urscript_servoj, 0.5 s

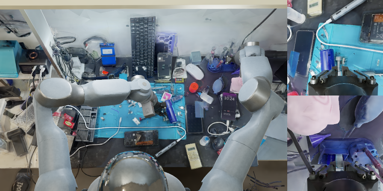R joints 36 58 -133 40 -42 28 18, 710 -483 52, 44 0 -90, -2 100 0, 18. L joints -27 -76 87 -84 0 -13 38, 418 -135 24, -6 -42 -90, -16 90 -41, 11. Camera 14 -15 1269, 38 -1 -93, -1 -100 1
servoj([0.6239, 1.0151, -2.3255, 0.6929, -0.7382, 0.4857, 0.3205]) # right
rq_move(211) # right
servoj([-0.4729, -1.3316, 1.5254, -1.4649, -0.0035, -0.2245, 0.6712]) # left
rq_move(227) # left

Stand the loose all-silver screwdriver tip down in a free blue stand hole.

servoj([0.5986, 1.0172, -2.3184, 0.6798, -0.7296, 0.4710, 0.3176]) # right
rq_move(247) # right
servoj([-0.4306, -1.3307, 1.4898, -1.4506, 0.0314, -0.2192, 0.6908]) # left
rq_move(230) # left
